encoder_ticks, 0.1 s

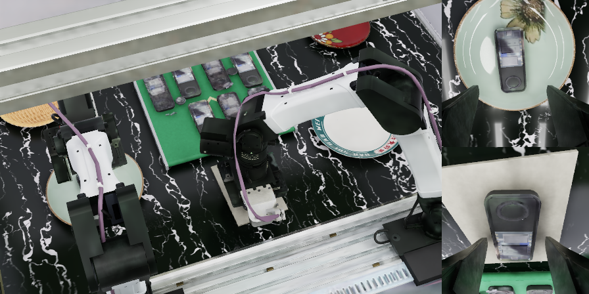R joints 60 117 80 -54 -1 -116, 217 9 24, -1 -1 -100, 8 100 -1, 61. L joints -1 71 48 -33 -1 -1, 291 308 117, 56 1 -83, 1 -100 0, 77. Camera -522 323 1198, 57 -20 -80, -33 -94 0
2729,3375,2957,1434,2036,731,61,2036,2856,2599,1670,2034,2033,77

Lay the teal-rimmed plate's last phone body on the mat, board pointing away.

2729,3368,2958,1429,2040,736,64,2036,2856,2599,1670,2034,2033,78
